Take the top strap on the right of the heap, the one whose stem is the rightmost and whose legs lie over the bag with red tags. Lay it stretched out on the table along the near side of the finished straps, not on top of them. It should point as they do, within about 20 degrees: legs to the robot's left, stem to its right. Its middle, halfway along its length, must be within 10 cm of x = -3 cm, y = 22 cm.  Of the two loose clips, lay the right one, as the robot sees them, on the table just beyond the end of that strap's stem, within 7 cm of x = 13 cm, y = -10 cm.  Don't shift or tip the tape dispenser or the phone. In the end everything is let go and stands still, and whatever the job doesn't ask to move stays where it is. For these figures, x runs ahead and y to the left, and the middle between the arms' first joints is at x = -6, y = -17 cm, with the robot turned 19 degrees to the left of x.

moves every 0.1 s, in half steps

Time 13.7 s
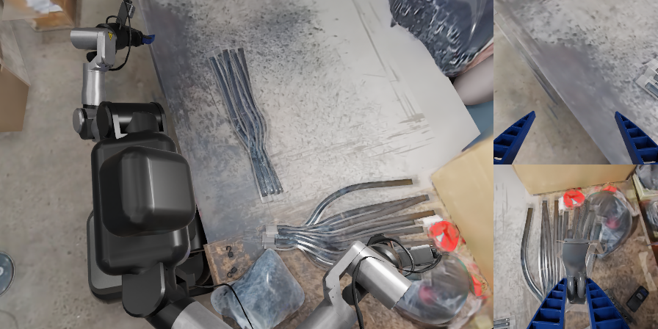C574 R592726251553584511519500402021e505667203 L391766463524571566594500465102e373738355

hold
hold
hold
hold
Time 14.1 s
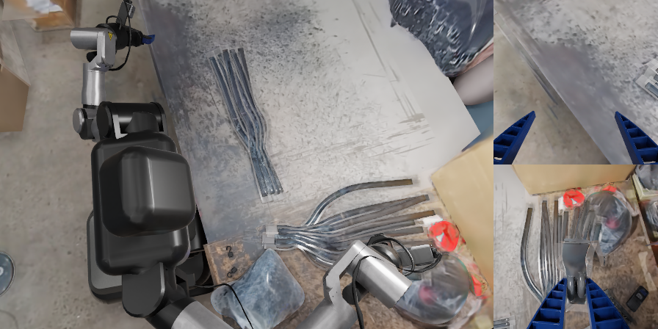C574 R593726251553584510519500402021e505667203 L391766463524571566594500465102e373738355

R514484502502500492490e499498498
R549438510506500473490e494492492
R581376522511498449490e488486486
R585326538516492434490e484482483
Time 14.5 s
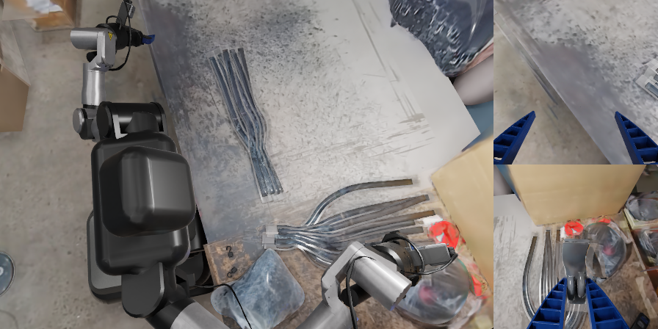C574 R605709254573567515520500402021e504665202 L391766463524571566594500465102e373738355

R566310545518488434490e483482480
R539328543515488444490e486486485
R518384530509490463490e490490491
R502452515504494487490e495496494
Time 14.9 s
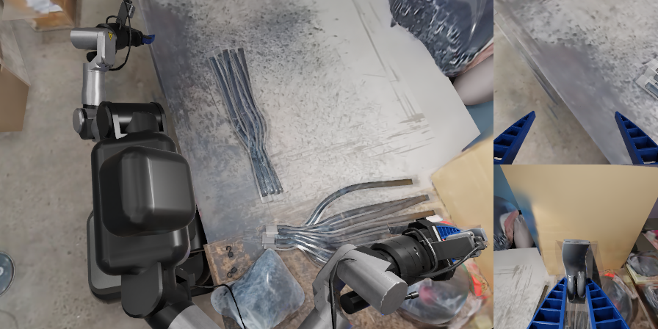C574 R612680261589538525527500404021e501663199 L391766463524571566594500465102e373738355

R499490502
hold
hold
hold
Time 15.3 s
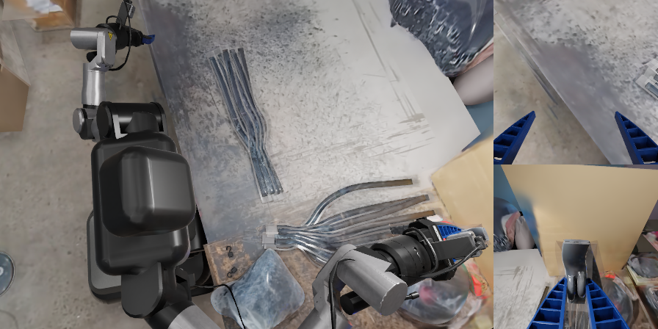C574 R612679261589537525527500404021e501663199 L391766463524571566594500465102e373738355

R497500511500498500490e501500502
R487506544498488499490e505500510
R472514594498476501490e510500522
R452520640497464503490e515498534
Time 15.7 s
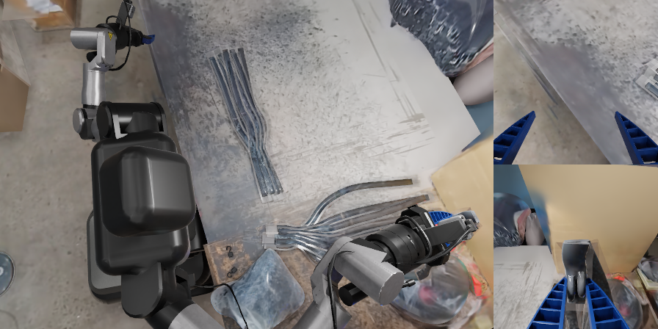C574 R608681274585538535538499408021e502663202 L391766463524571566594500465102e373738355

R428522677495452503490e518498545
R403524701495444503490e519498554
R375524717498438501490e520498565
R347522728500432500490e518498572
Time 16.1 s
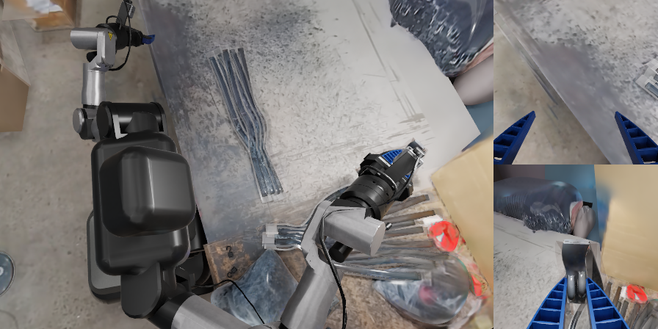C574 R586686316563541566573498431021e506662213 L391766463524571566594500465102e373738355

R317522727502430501490e516500580
R294518716504430499490e512500587
R273512700509430498490e507502590
R261510677511434497490e500502592
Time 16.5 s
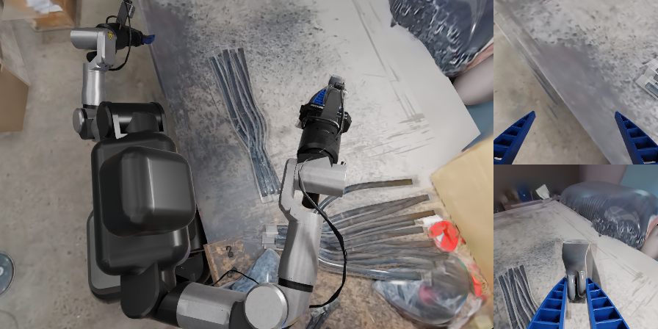C574 R543689359523536590597500475021e508663231 L391766463524571566594500465102e373738355

R256510653513438500490e493504594
R257510630515442500490e487506594
R268510606516450501490e481508592
R279516584514456502490e476510589
